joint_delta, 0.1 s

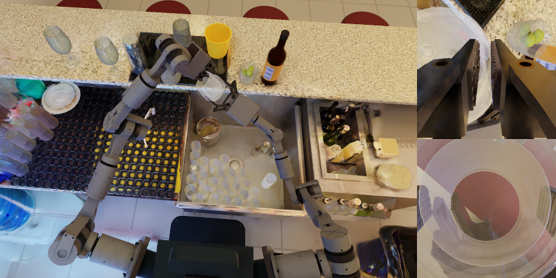R joints -57 94 89 -90 101 36 87, 596 20 766, 43 85 30, -76 52 -39, 77. L joints -29 89 -53 -33 -67 98 -99, 626 30 814, 39 -34 -86, 59 -62 52, 8. Camera 20 -3 1602, 39 2 -92, 7 -100 1

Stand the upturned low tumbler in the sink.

R515458486478441500591459 L530477478446494491471492
